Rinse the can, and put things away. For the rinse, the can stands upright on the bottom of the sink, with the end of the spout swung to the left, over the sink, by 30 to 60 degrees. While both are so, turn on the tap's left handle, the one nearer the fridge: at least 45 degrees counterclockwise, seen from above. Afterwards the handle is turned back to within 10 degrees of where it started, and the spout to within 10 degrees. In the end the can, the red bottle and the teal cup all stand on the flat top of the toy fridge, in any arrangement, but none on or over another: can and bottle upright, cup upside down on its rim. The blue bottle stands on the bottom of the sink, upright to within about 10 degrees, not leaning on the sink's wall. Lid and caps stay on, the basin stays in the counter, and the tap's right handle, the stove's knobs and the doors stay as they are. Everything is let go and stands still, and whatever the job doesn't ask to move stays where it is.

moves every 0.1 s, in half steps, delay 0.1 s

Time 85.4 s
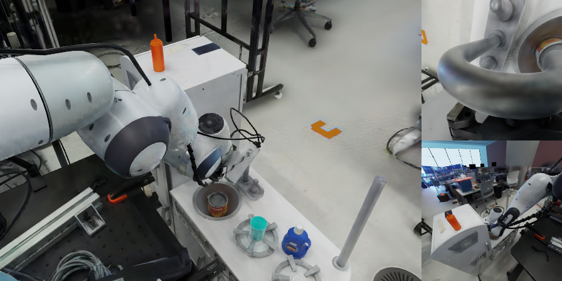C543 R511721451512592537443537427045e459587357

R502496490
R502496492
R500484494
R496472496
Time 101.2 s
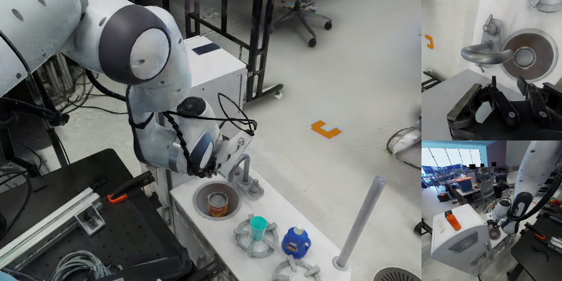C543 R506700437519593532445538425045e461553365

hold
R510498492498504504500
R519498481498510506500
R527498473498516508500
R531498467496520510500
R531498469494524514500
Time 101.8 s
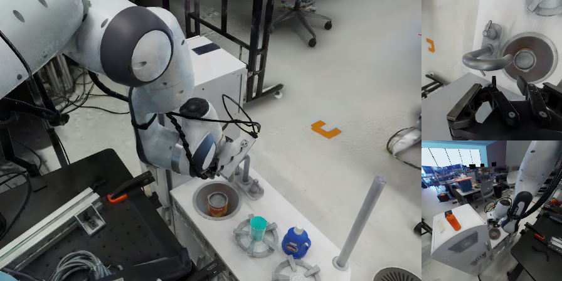C543 R509700435520593532442538428045e462553364

R527496471495528518500
R523492477495530518500
R521490481495532518500
R520488485495532520500
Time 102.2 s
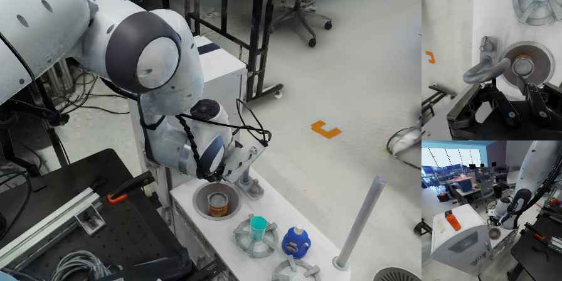C543 R515701431520594528432534435045e465553361

R518488489495532520500
R508488494497524516500
R500488496496514512500
R480490495496508510500
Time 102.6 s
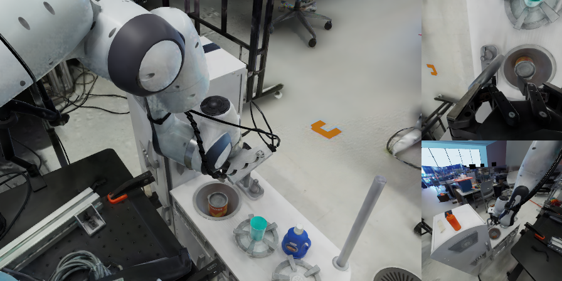C543 R519701430518595525422530444045e466553360

R462490491496506510500
R450492488496504510500
R439492482496504508500
R445488484496504508500
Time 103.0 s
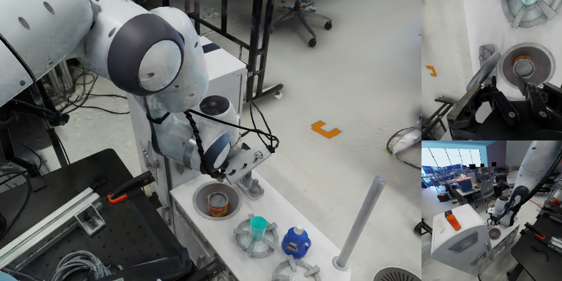C543 R516702429517596524421528445045e466553361

R449484482498504506500
R457482479
R461482475
R463482475
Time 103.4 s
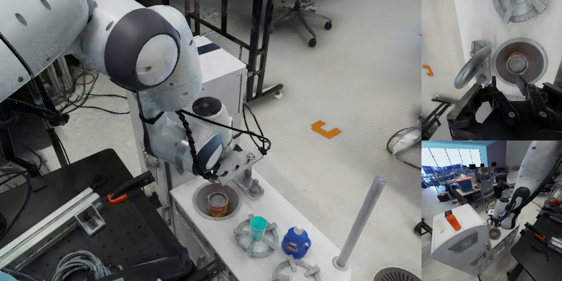C543 R511702429516596524421527446045e465552362

R465482475
R467482477
R469482477
R473482477
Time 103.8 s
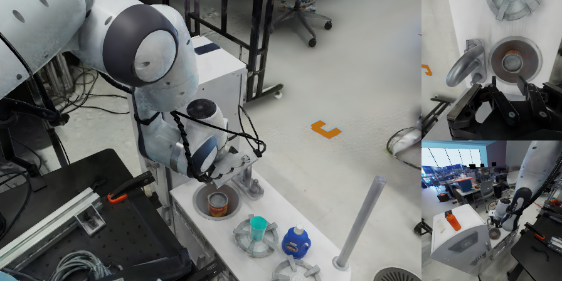C543 R508703428515596525420527446045e464551362

R479482479
R483480481
R487480482
R489480484
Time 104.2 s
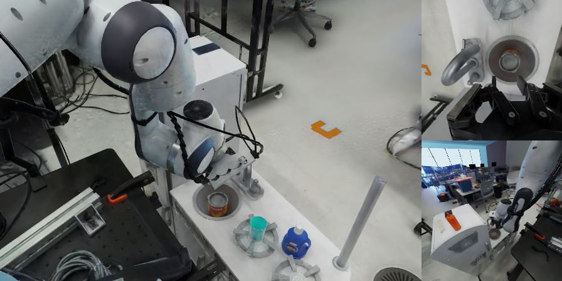C543 R506703427515596525420526446045e463551363

R489480484
R489480484
R488484486
R490488488
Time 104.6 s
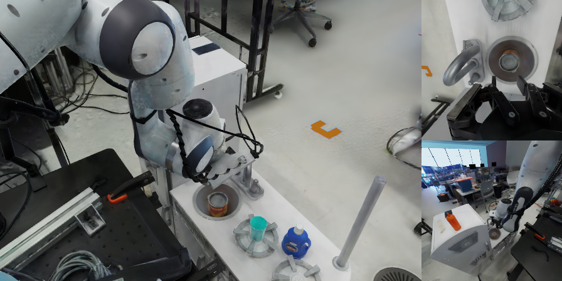C543 R506701427515596524419526447045e463549363

R492494490
R496500494
R500504498
R502506500
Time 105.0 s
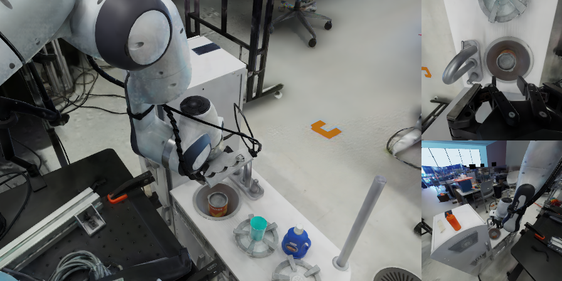C543 R504700425515596523419525447045e462546363

R504504504
R504504504
R502504504
R502504504
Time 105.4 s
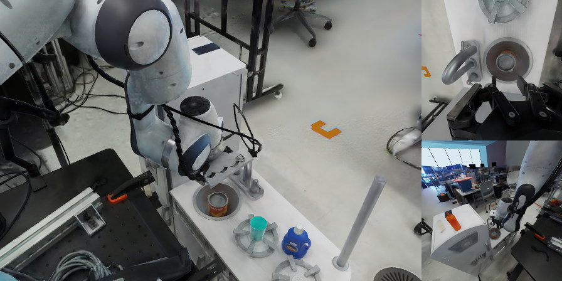C543 R505700425515596523419525446045e462546363

R502504504
R502504504
R502504504
R502504504
R502504504
R502504504
R502504504
R502504504
R502504502
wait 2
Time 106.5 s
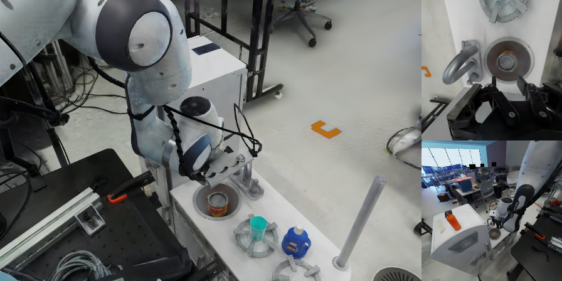C543 R505700425515596523419525446045e462547363

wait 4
R496500500e500500500
R498504502500508504500e500504500
R498510502502518506500e500508502
R498518502502530508500e498516502
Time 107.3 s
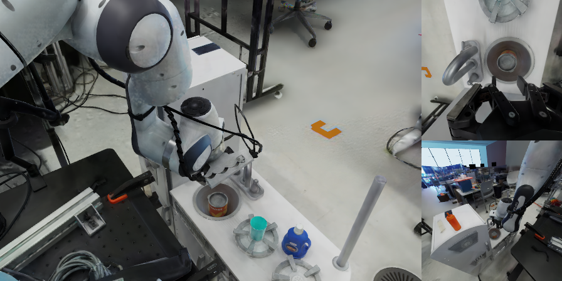C543 R505700425515596523418525448045e462548363

R498526502502542512500e498522504
R498532502502554514500e496528504
R498538502503560516500e494534506
R498540504503566518500e492536506
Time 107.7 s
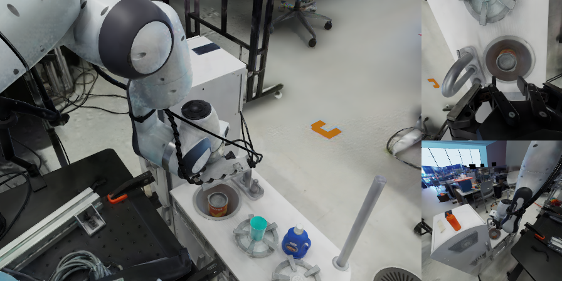C543 R505703426515596523408522467045e462550363

R498544504503570518500e490540508
R498544504503574518500e488540508
R496544504503576518500e486542510
R496544504501574518500e486540510
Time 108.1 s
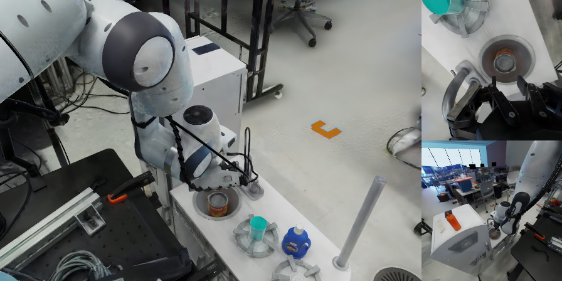C543 R505709426513597522401514501045e462555364

R496542504501570518500e484540511
R496540504501566516500e484536511
R496536504500560514500e484534511
R494532504498552512500e484530509
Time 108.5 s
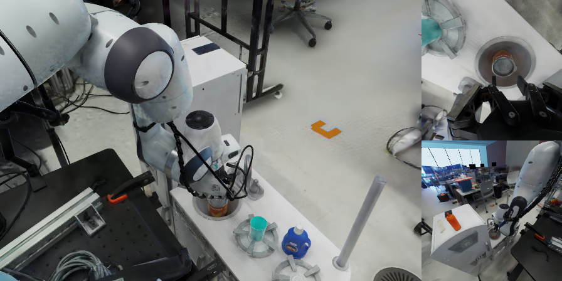C543 R505714426512597520406505535045e462560364

R494526502498542510500e486524508
R496518502496530506500e488516508
R496512502496520504500e488510508
R496506500494510502500
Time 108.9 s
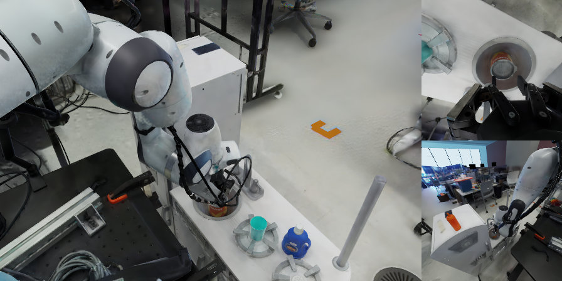C543 R505717426512597520415499553045e461563364

R496504498494506502500
R498504498494504500500
R498504496494504500500
R498502498494502500500
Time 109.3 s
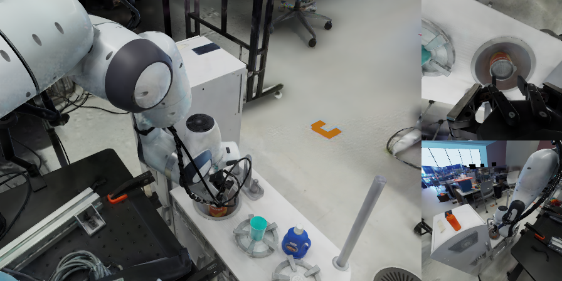C543 R504718427511598519416499555045e461564364

hold
hold
R504500496
R504500496
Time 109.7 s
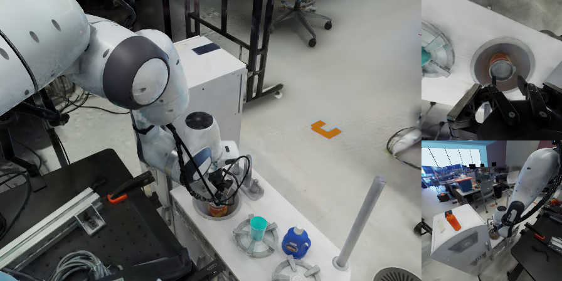C543 R504718427511598517417500556045e459564365

hold
hold
hold
hold
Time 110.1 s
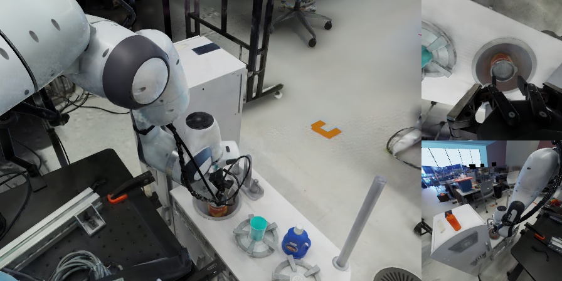C543 R504718426512598516417501555045e459564365

R502524504500500500540
R504548510500500500540
R508564514500500500540
R511570516502500500530
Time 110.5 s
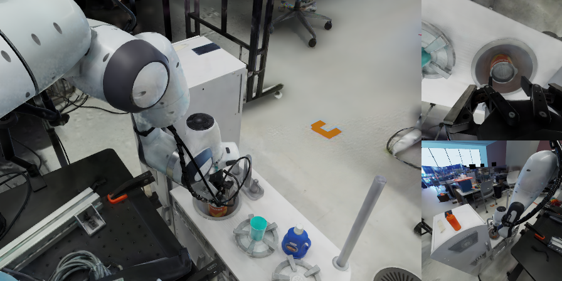C543 R504720426511598516417501555063e459567365

R511564518502500500520
R511546518504500498511
R513536518
R511530516
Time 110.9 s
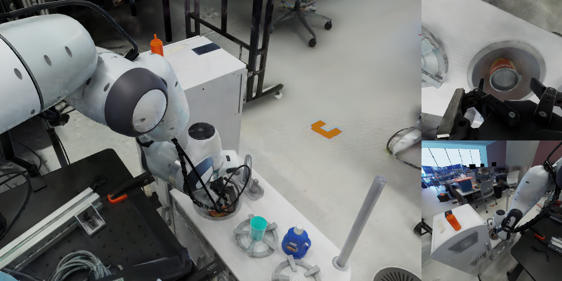C543 R505729427511598515416501555088e458576363

R510528514
R508526514
R508524512
R506524512
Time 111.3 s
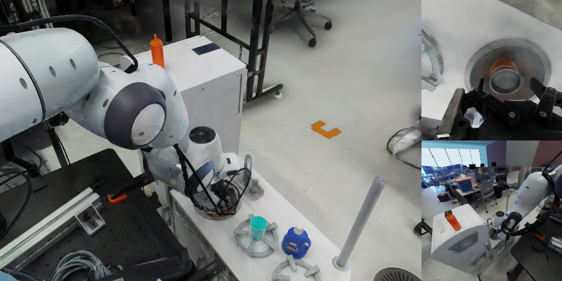C543 R506732428512598516416501555088e457581362

R506524510
R506520510
R506514508
R504508508
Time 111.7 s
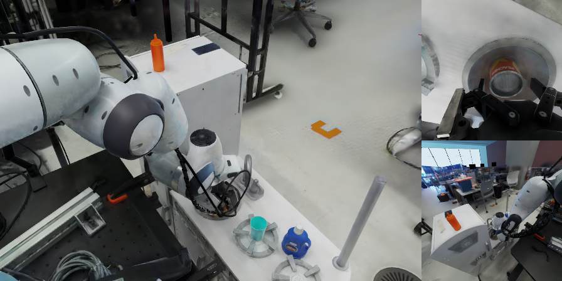C543 R506735429512598516416501555088e456585361

R504504506
R502502504
R502502504
hold
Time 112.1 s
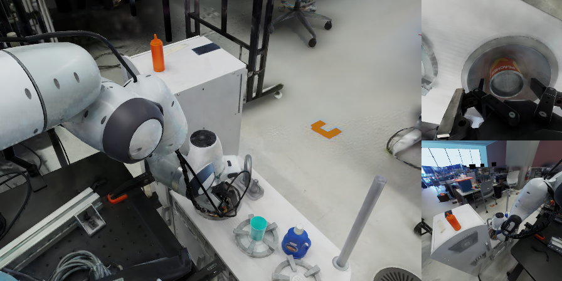C543 R506735429512598516416501555088e455587361

hold
hold
hold
hold
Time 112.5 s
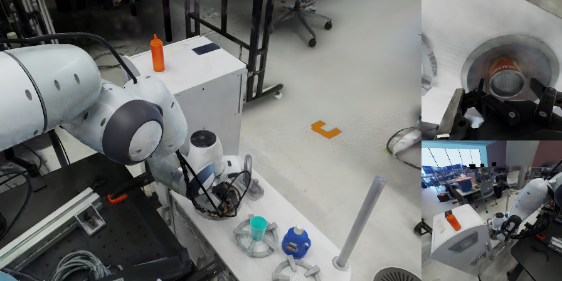C543 R507736430512598517416501555088e455587360

hold
hold
R498498500500502502460
R498498500500500502460
R498498500500500502460
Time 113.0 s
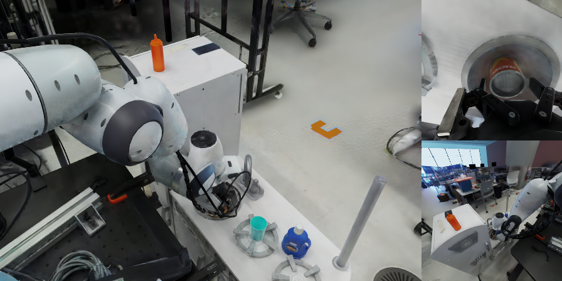C543 R507736430512598517417501555074e455587360

R498498500500500502460
R498498500500500500460
R498498500500500500460
R498498500498500500460
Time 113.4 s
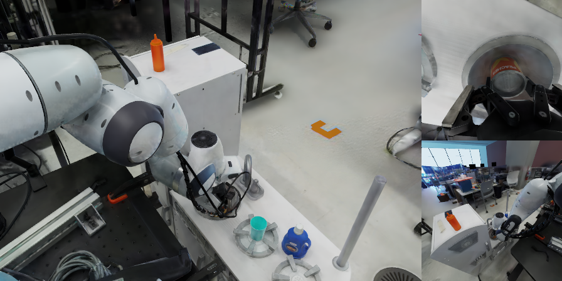C543 R507736430512598517417500556065e456587360

hold
hold
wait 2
R498456500
R498414500
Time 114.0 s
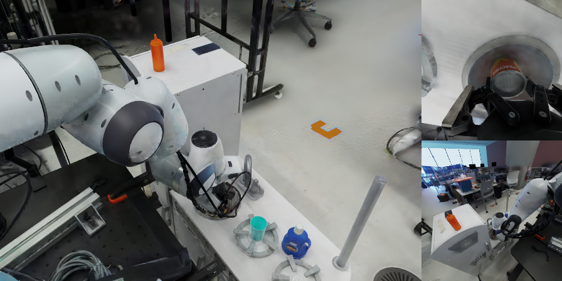C543 R507736430511598517417500556065e456586360

R498374498
R498346492
R495332484500498500490
R491326478
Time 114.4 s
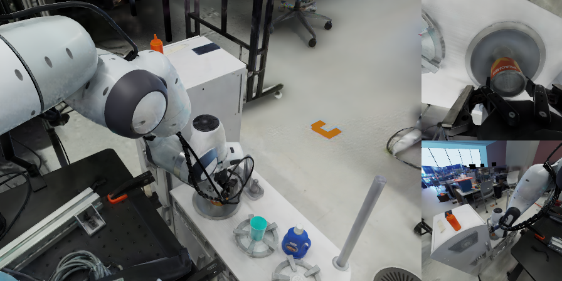C543 R508719434512598517417500555065e458570364

R487326474498496500490
R485326472
R483326475498494500490
R483328475498492500490
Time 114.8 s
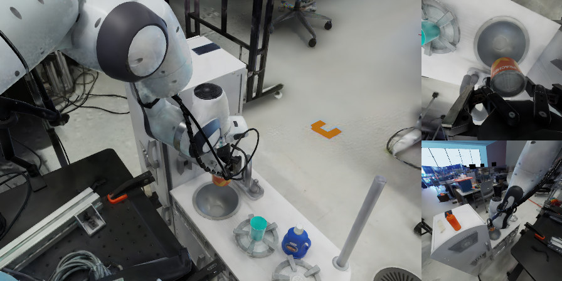C543 R510699435512598517417500555065e459550365

R481328475498490502490
R483330477496490502490
R483330477496490502490
R487330478498492502490
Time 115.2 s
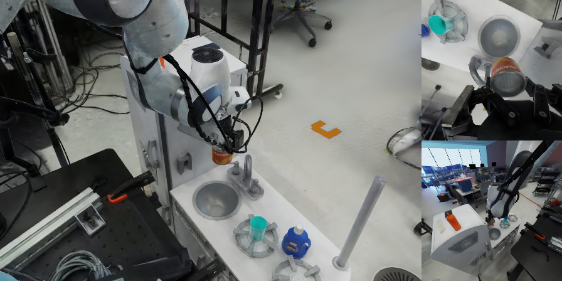C543 R509676436512598518415501553065e457530362

R485332482498492502490
R486334486498492502490
R482338497498490500490
R478340507500490500490
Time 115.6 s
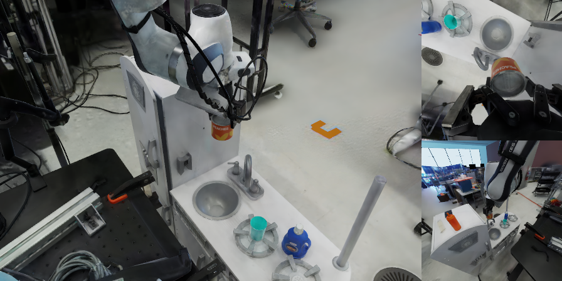C543 R509652437511598517414500551065e453512356

R471350523500490500490
R465358537500490500490
R456376559500490498490
R449390580500490498490
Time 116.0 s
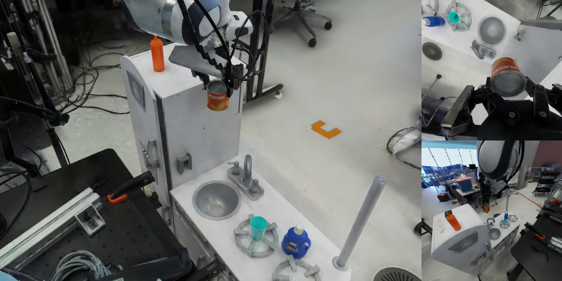C543 R505630443509598518412500547065e447501350

R451422590500492498490
R457446591
R465466589
R484484565
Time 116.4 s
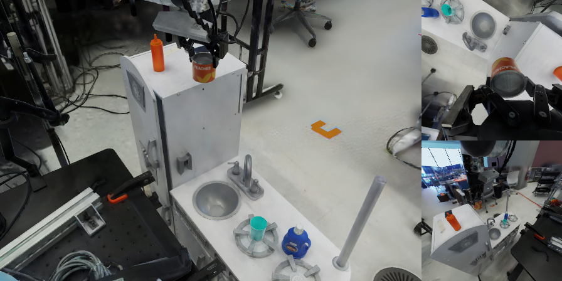C543 R495617455508598518410499543065e442498351

R486496570500500498490
R485504577
R477506591502498498490
R485508579
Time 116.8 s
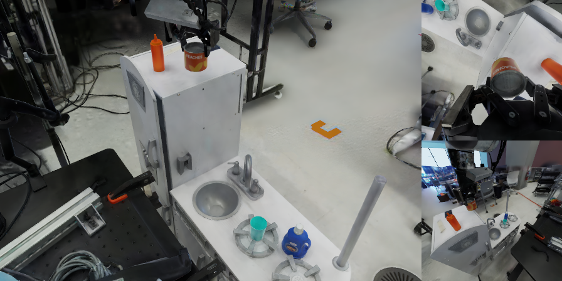C543 R490614463507598517409499542065e440500354

R483512583
R483516587500500496490
R481518591
R487516580502500496490
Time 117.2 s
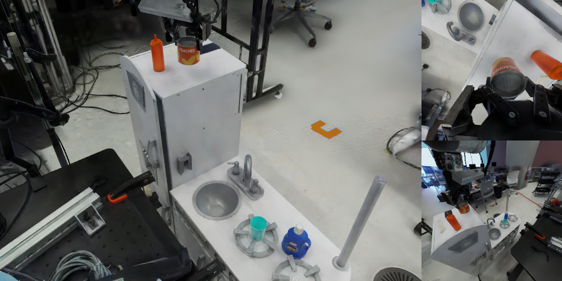C543 R484615474507598517409500540065e439506360

R492524572
R502528562
R506530556502500498490
R508528550
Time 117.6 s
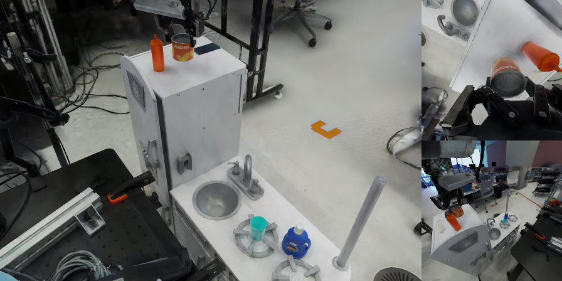C543 R480617481507598518408499540065e438512364

R508524546
R505520542
R505516538
R505516534
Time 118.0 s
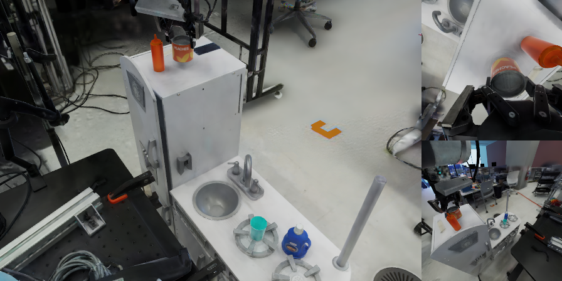C543 R480620485507598517408499539065e438517367

R505514532
R505516532
R507512528
R509510522
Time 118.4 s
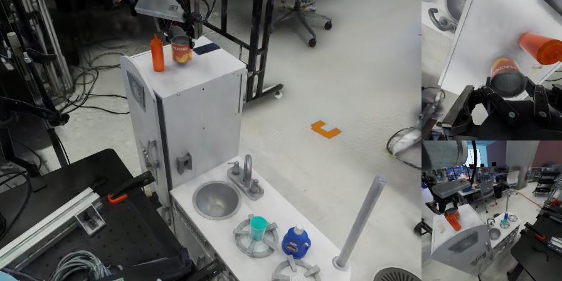C543 R479622488506598518408499539065e438520369

R509506518
R510504514
R508504514
R508504514
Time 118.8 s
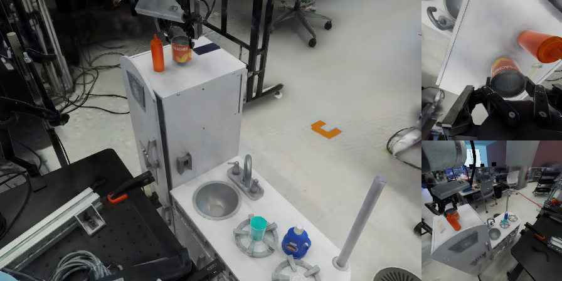C543 R479622489507598518408499539065e438521370

R506506512
R504504508
R504504504
R502500502
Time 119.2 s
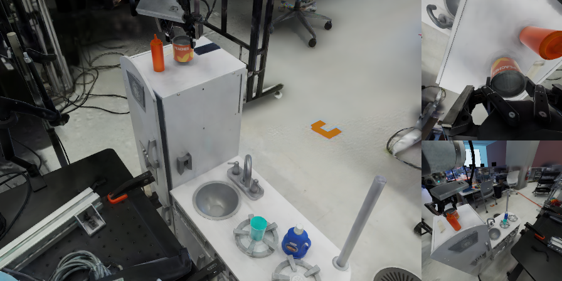C543 R480623490508598518408500540065e438523370

hold
hold
hold
hold
